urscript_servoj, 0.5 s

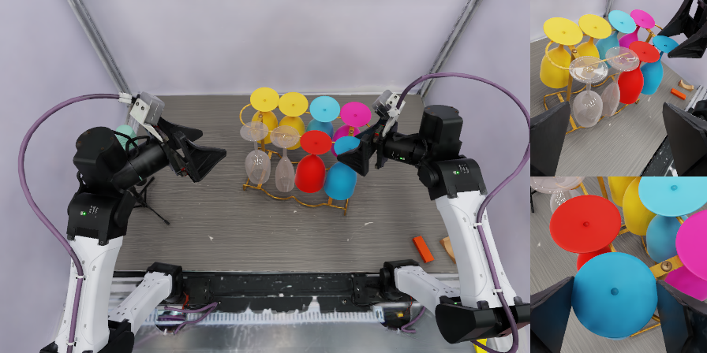R joints 5 59 73 -41 -45 -14, 260 -165 345, 56 77 -32, 79 -61 -9, 75. L joints -10 49 78 -32 40 -15, 208 150 445, 64 -77 -6, -72 -62 30, 87. Camera -170 25 965, 50 2 -87, -1 -100 -2
servoj([0.0923, 1.0311, 1.2770, -0.7088, -0.7770, -0.2445]) # right
rq_move(35) # right
servoj([-0.1756, 0.8638, 1.3606, -0.5621, 0.7032, -0.2579]) # left
rq_move(0) # left

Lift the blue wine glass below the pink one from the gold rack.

servoj([0.1139, 1.0270, 1.3424, -0.7097, -0.7837, -0.2462]) # right
rq_move(155) # right
